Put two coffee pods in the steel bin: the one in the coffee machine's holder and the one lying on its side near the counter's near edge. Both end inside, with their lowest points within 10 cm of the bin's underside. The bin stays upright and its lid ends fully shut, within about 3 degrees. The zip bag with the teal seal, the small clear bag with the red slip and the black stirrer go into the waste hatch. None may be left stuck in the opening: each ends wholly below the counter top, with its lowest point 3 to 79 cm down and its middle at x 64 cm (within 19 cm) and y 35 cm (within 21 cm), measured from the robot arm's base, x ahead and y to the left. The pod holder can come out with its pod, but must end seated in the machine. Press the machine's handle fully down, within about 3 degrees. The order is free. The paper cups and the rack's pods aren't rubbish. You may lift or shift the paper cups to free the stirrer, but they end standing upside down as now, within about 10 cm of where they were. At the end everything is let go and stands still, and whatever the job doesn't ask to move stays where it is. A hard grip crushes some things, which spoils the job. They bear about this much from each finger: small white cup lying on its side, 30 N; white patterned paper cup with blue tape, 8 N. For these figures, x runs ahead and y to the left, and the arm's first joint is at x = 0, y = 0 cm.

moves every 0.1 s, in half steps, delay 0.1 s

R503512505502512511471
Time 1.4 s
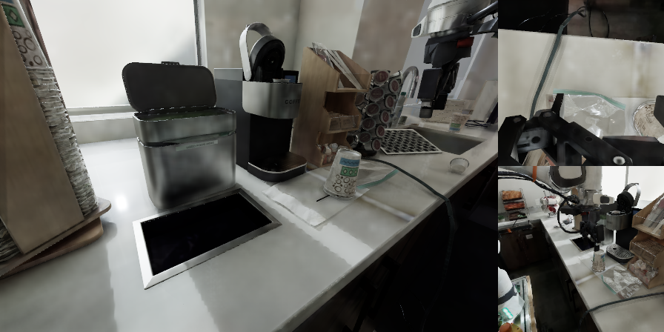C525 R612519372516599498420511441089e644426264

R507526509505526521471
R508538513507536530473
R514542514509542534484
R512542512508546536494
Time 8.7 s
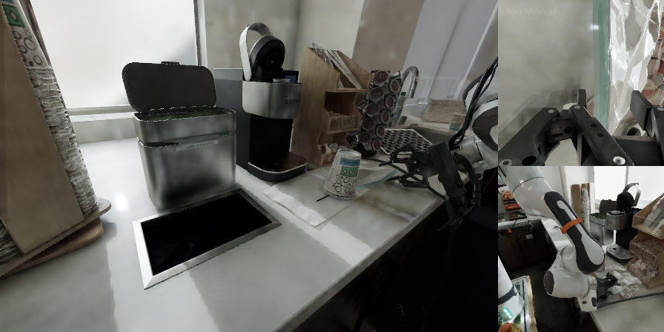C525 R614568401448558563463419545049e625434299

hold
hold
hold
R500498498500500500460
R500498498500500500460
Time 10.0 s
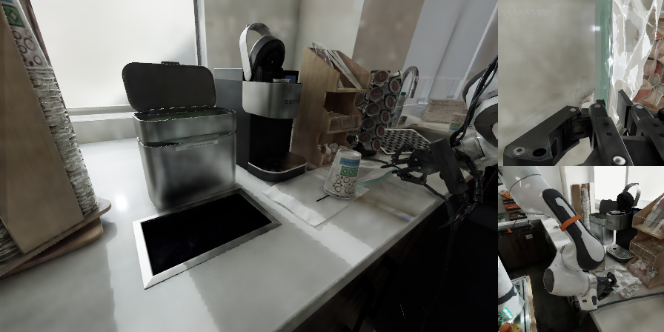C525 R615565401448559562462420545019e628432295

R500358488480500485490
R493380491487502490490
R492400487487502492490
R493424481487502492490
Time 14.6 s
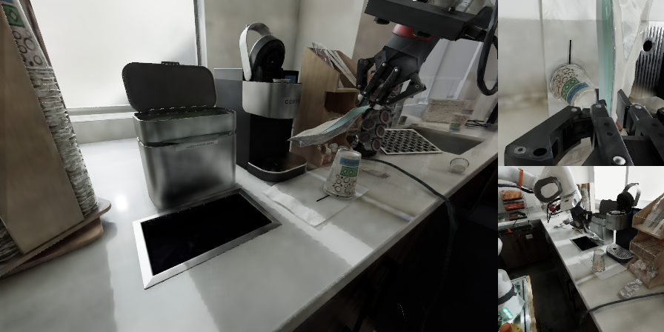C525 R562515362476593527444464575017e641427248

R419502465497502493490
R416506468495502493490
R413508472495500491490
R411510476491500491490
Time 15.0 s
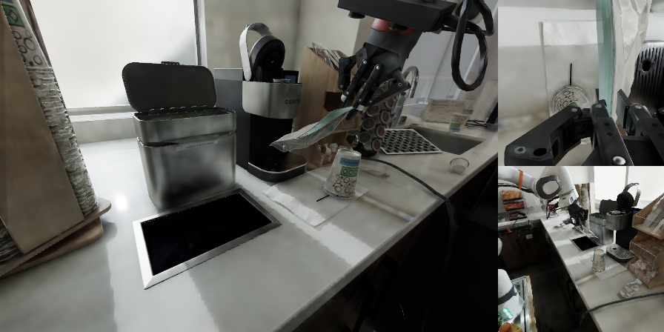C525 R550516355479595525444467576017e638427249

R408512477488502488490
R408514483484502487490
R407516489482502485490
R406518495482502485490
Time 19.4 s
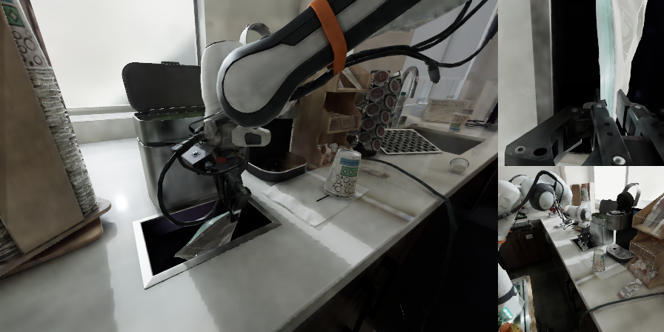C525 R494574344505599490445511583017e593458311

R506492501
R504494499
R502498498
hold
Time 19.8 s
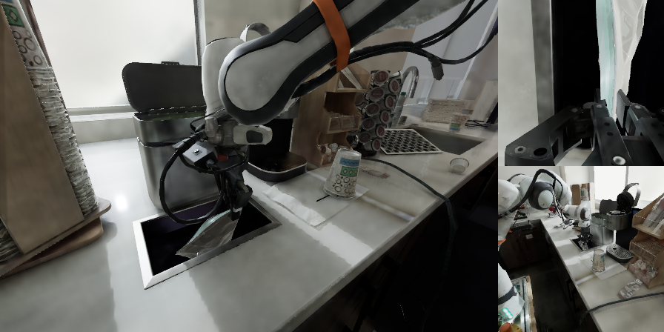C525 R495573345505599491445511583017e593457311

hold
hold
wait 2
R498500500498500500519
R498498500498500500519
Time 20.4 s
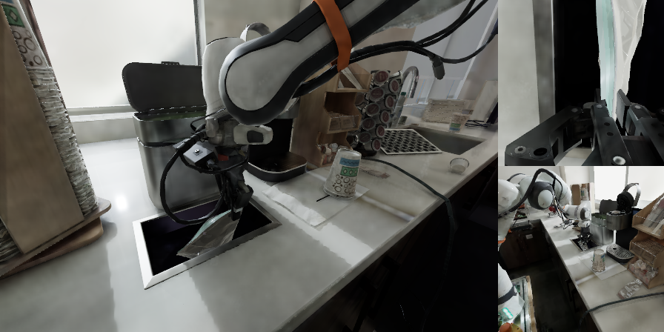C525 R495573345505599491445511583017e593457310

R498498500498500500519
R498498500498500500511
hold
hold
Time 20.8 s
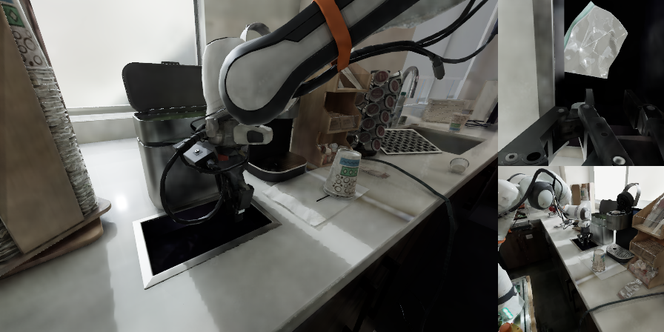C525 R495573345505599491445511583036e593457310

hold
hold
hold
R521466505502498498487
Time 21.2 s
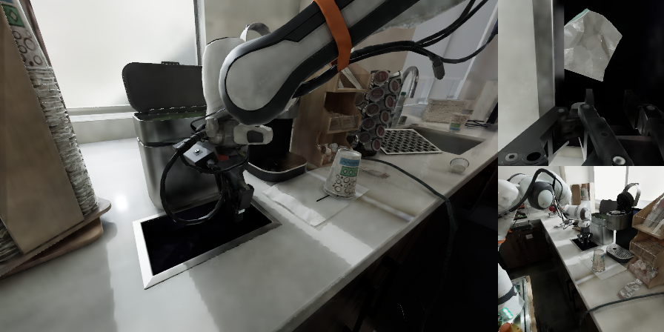C525 R495573345505599491445511583036e593457310

R546434514504498499487
R570424519507496497489
R588426518507496497500
R601450514507494495500
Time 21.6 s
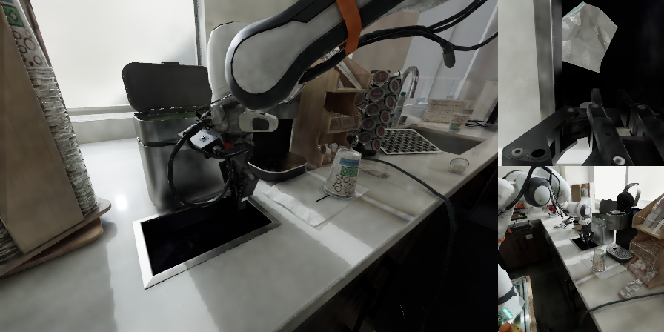C525 R498566349505600493446509584022e597453309

R606472509507494495500
R608492509507494497500
R605502513506494499500
R603504516508494499500
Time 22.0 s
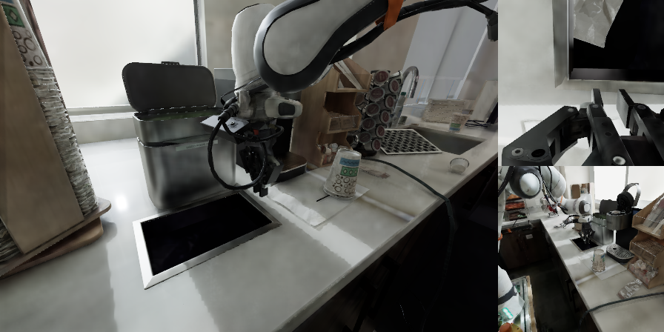C525 R512561352508600496445508583022e604445305

R602504518508494499500
R598502518510494502500
R598500520510492502500
R598500520510492502500
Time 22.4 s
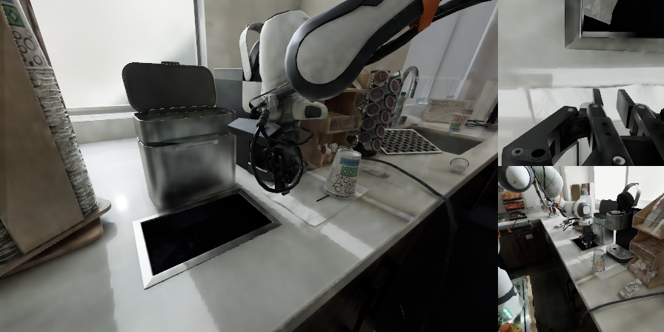C525 R525562357509600499445506583022e610440302

R598500520510492500500
R592500519510492500500
R583500515508492499500
R569498511508492501500
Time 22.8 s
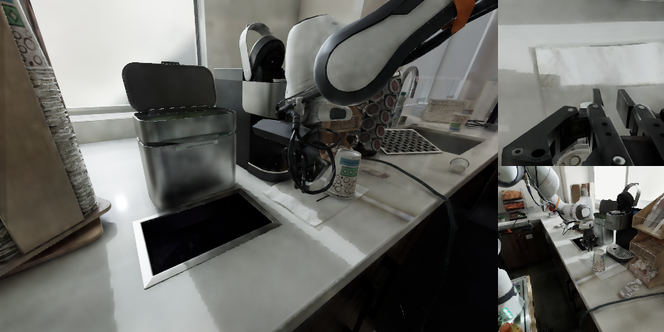C525 R538563361510599503444504583022e615437298

R548498506508494501500
R540498504508494501500
R534498503506492501500
R534498505506492501500
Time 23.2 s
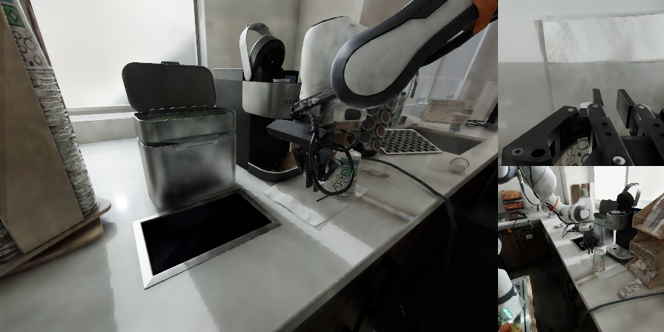C525 R545563363510599504444502583022e617435296

R531498507506492501500
R529498507506494501500
R527500506506494501500
R527500506506492501500
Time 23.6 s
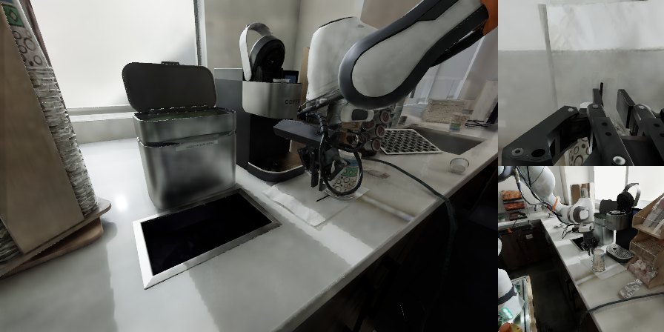C525 R549563364510599505443501582022e619434294

R525500506506492501500
R520498503506492499500
R514498502506492499500
R510498502504492501500
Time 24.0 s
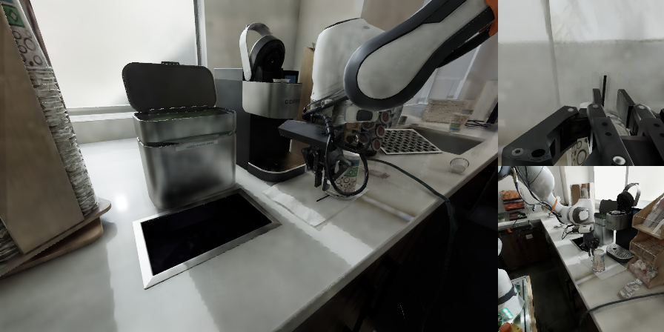C525 R551563364510599506443501582022e620433294

R508498501504494501500
R508498501504494501500
R508498501504494501500
R508498501504494501500
R506498501
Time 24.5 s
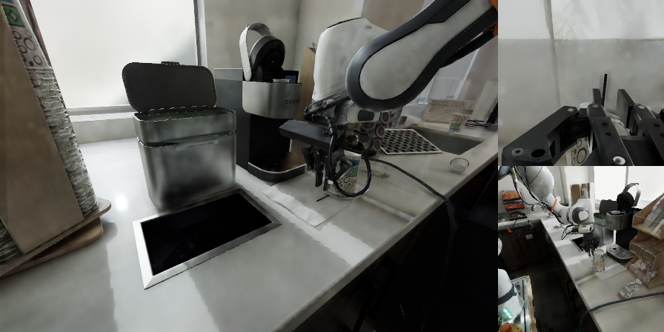C525 R552563364510599507442500581022e620433293

R504498501
hold
hold
hold
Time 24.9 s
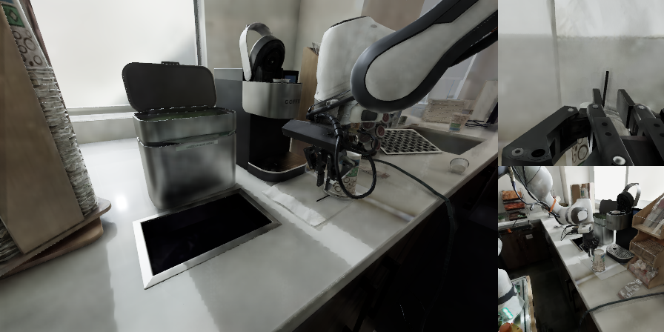C525 R553563364510599508441499580022e620432292

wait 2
R499522506500500500493
R500538510500500500493
R500552510500502500494
R497546508
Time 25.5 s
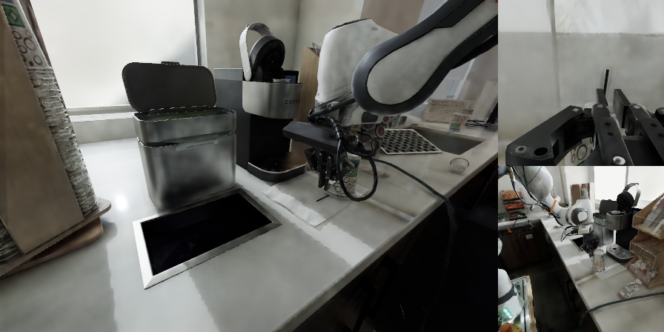C525 R553564365510599509440499580015e620433293

R493544505
R491538505
R489534504
R489528504
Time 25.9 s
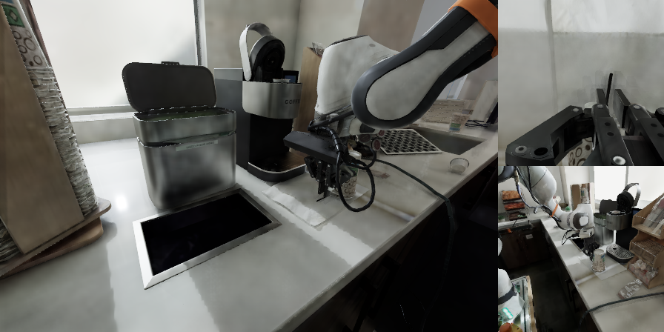C525 R554570366510599509439499580015e619434296

R489528502
R489528502
R489528502
R488530502
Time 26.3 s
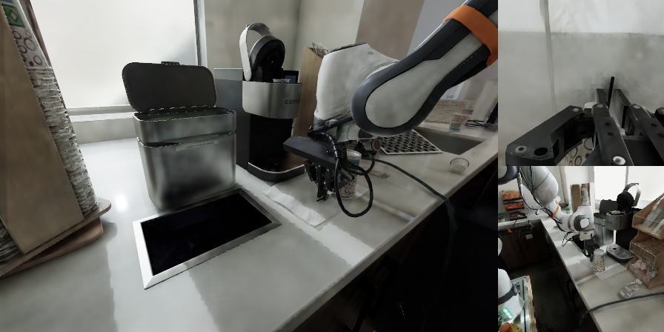C525 R554573366509599509439499580015e619435298

R488526500
R488520500
R488516500
R488516500
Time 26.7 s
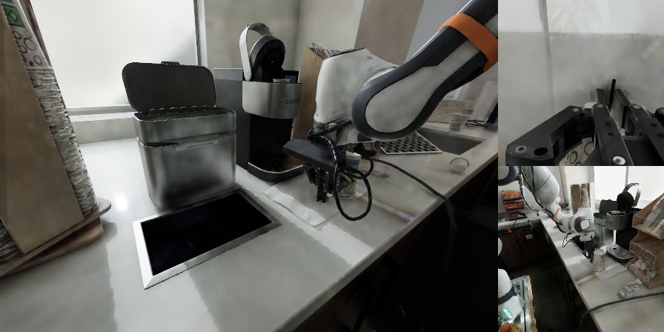C525 R554574366509599509440499580015e618436299

R488516500
R488516500
R488516500
R490516498
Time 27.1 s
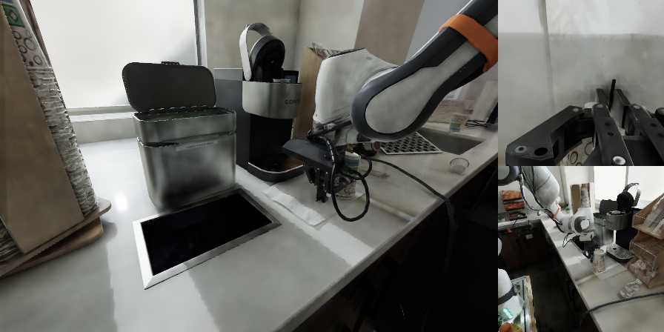C525 R554574367510599510441498581015e618436299

R492516499
R492516499
R494516497
R494516497
R494516497
R494516497
R494516497
R494516497
R496516497
R496516497
R496510497496500499485
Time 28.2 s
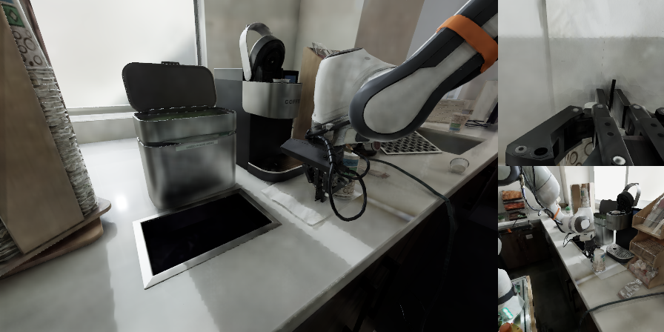C525 R553574367510599510441498581015e618436299

R496502497496500499485
R496504497496500499487
R499504496
R499504496
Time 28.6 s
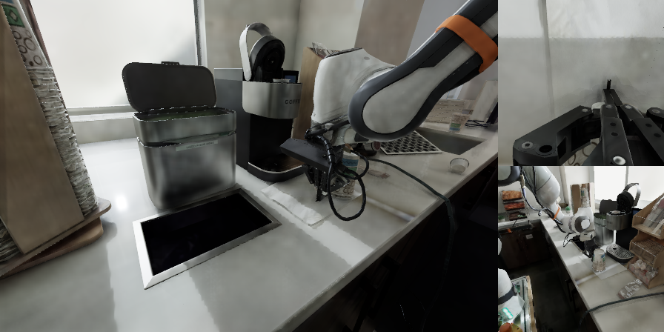C525 R553574367509599510441498581002e617436299

R499504496
R499504494
R499504494
R499504494
R499504494
R499504494
R499504494
R499504494
R499504494
R499504494
R499488496488500510499
R501472496478500523499
R501458496472498534499
R502442500471498540499
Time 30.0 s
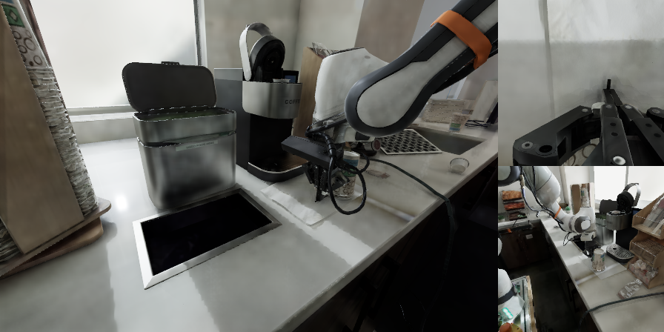C525 R552574366504600503442500582002e618436300

R482446483481498529499
R463456466491496517499
R440466444497496508499
R426470431499496504499
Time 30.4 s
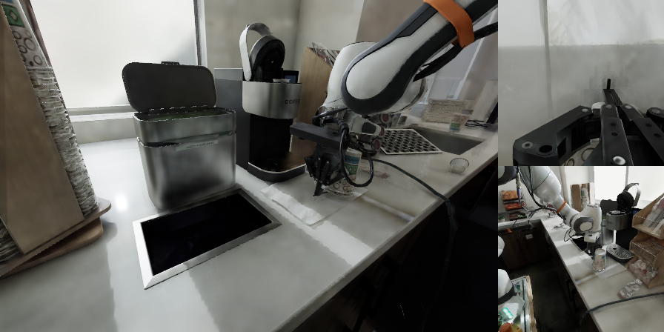C525 R550570367491599494443500582002e621435300

R421470435
R420470441
R418468454502502498499
R416466466505502497499
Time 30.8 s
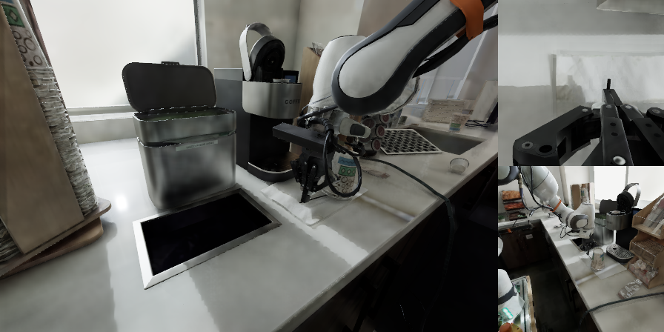C525 R539569356490599492441500581002e618435298

R413466472505502495499
R415466474503500492499
R415466476503500492499
R414466478503502492499
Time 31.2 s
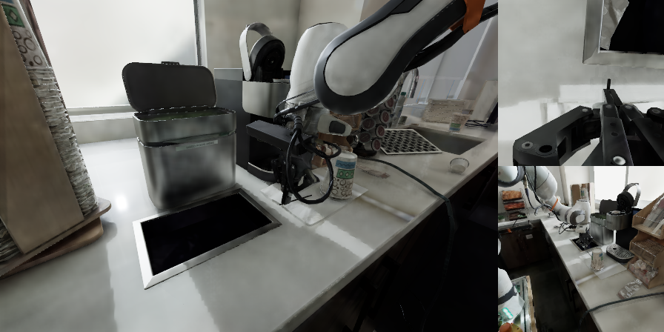C525 R523566350491599495442498581002e613437298

R414466478504502490499
R416466478504502490499
R414468480506502491499
R414470482506502491499
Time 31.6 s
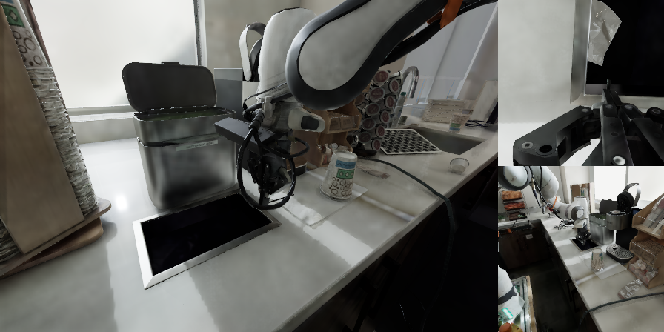C525 R510563344494600497442499581002e607440299

R413474484506502491499
R411478486504502490499
R409484487504502490499
R407488487506502491499
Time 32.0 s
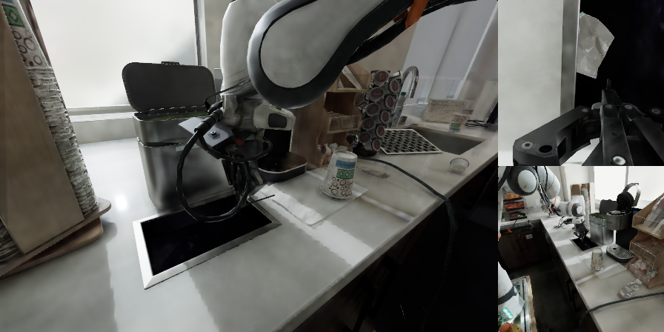C525 R497562340497600499442499582002e599445300

R407494489506502491499
R407498489505502493499
R434492497503502494499
R447504502503502494499
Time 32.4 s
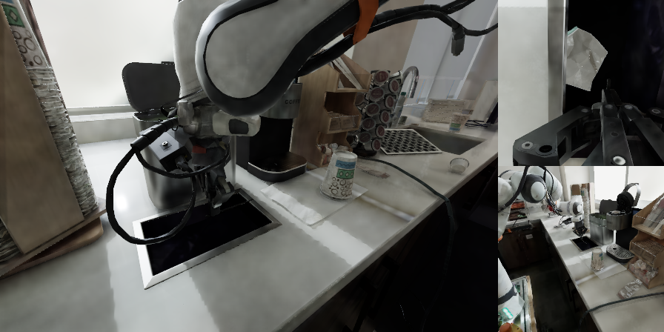C525 R484564335501600501442499582002e590453301

R458512507503502494499
R465514506
R473504506
R483502507
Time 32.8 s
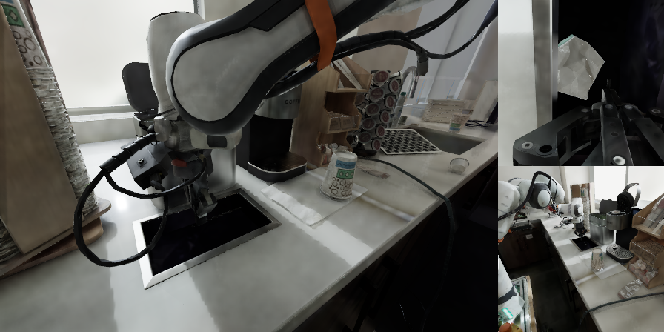C525 R477570334502600502443500582002e584460302

R492498511
R498496512
R498492510
R496490510
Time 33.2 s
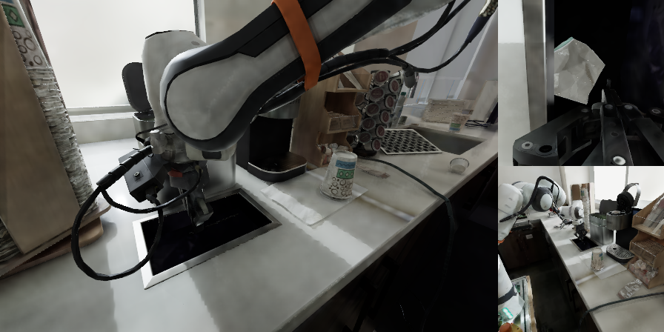C525 R476575334503600502443501582002e581463302

R494490509
R492490509
R492492509
R492486509
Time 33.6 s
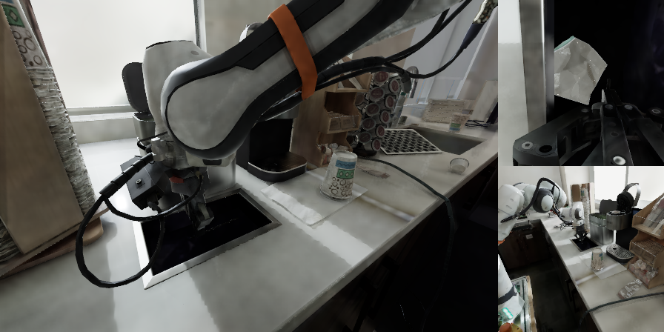C525 R477577334504600502443501582002e580464302

R492480511
R492474511
R492472511
R492472511
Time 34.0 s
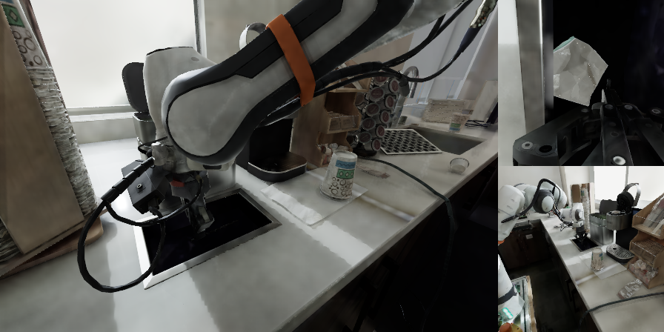C525 R477579334504600502443501582002e580465303

R492472509
R495476507
R499480504
R506486501
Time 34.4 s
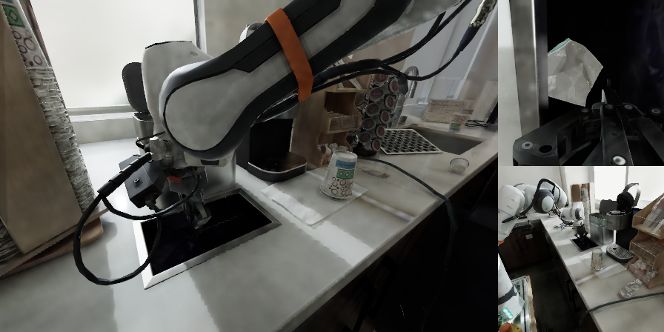C525 R475577335503600502443500582002e580465303

R508490499
R510494500
R511498498
R511502496
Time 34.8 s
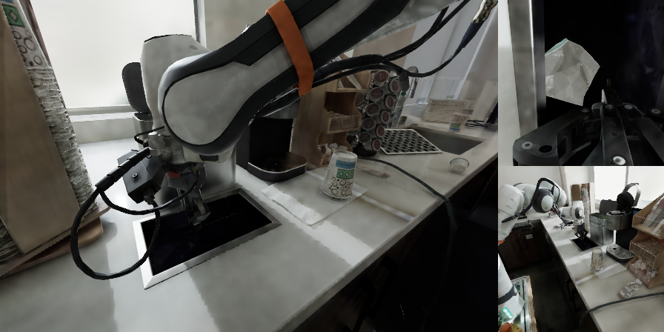C525 R474575336502600503443499582002e580464302

R509502495
R507502495
R505500497
hold
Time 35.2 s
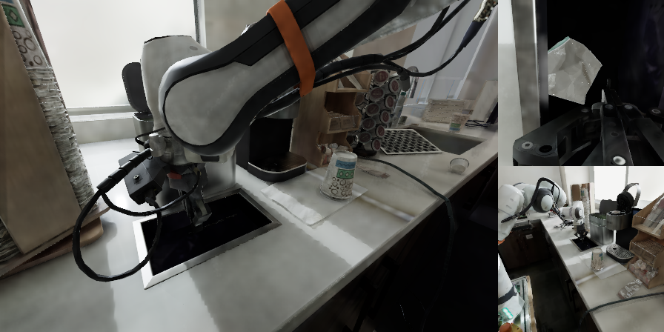C525 R475575336503600503443499582002e580464302

hold
hold
hold
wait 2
R500500500500502500524
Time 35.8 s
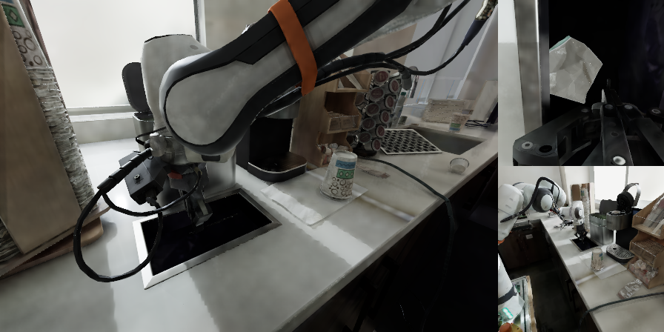C525 R476575335503600503443499582002e581464302

R500498500500502500524
R500498500500500500521
R500498500500500500512
hold
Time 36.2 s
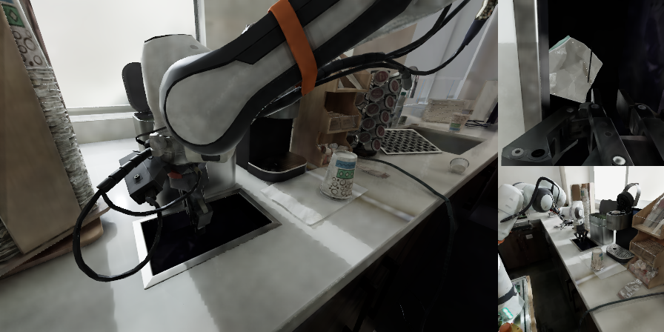C525 R476575336503600503443499582024e581464302

hold
hold
hold
hold
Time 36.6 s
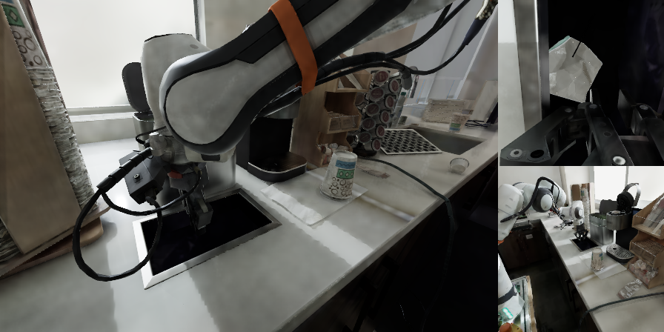C525 R476575336503600503443499582025e581464302

hold
hold
hold
hold
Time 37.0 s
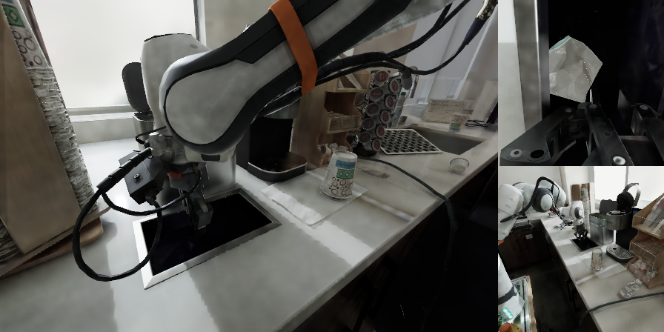C525 R476575336503600503443499582025e581464302

hold
hold
R516456503500486500540
R532412505500474500540
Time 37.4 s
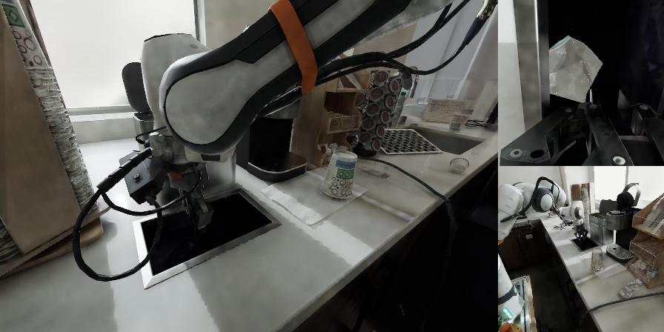C525 R476575336503600503443499582026e581463302

R559384511500464500540
R582372517498458502533
R597394516498460502524
R601422516496464501515
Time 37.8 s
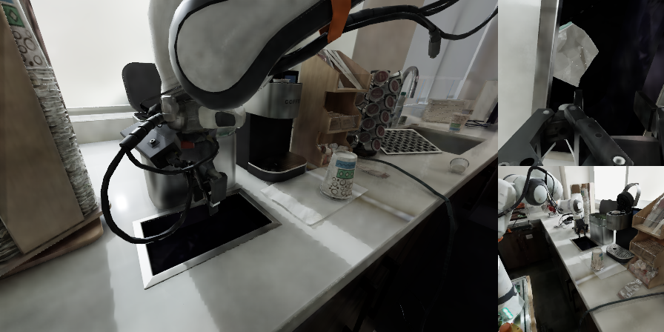C525 R480562338503600506433498574056e586455300

R599446512496466499505
R591460511496468501500
R586464510498468502500
R581462513497470504500
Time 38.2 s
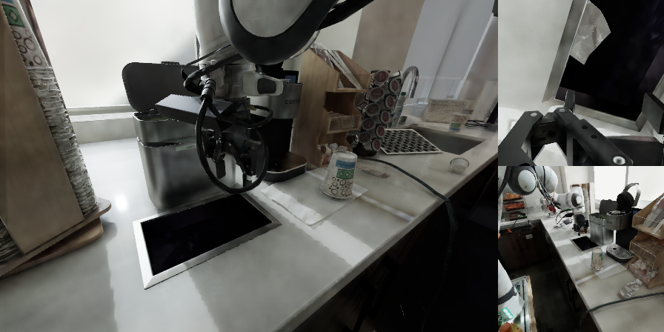C525 R497549343504600505421500561071e599443297

R579460515499470506500
R576458516499468506500
R578458519499468506500
R576458518499468506500
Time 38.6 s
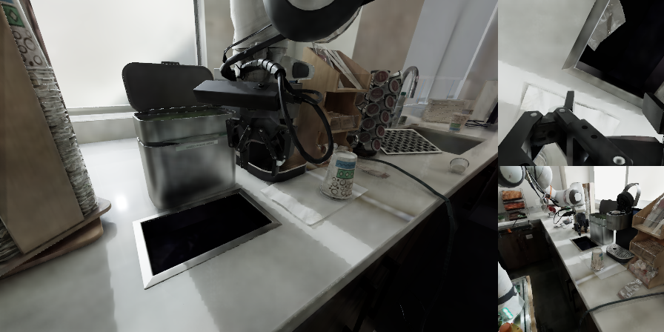C525 R510544346504600505413501550071e608437292

R576460520499468508500
R575462524501468508500
R574466528501468506500
R574470532503468507500
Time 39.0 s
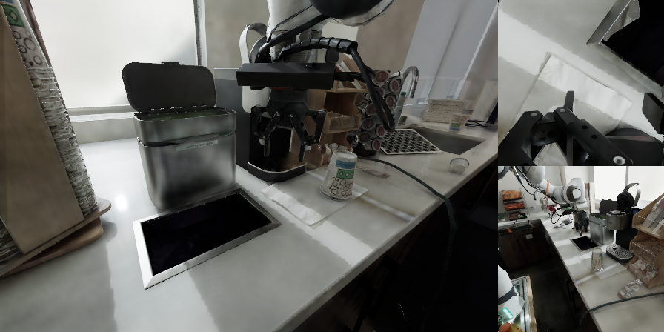C525 R522538350503600504407501538071e616432286

R573474536503468507500
R573476538503468507500
R572480542503468507500
R572482546503466507500
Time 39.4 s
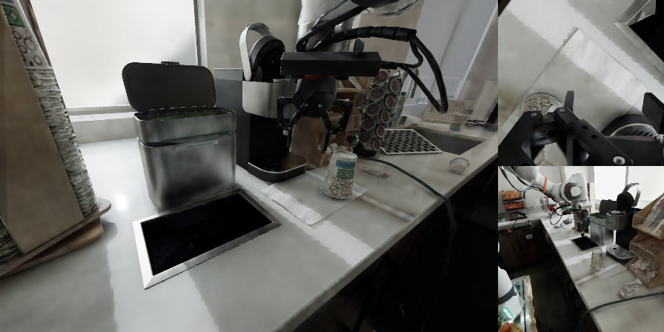C525 R535534355502600505403501525071e623429281

R571486548503466505500
R569488550503468505500
R566492553503468505500
R564494555503468505500
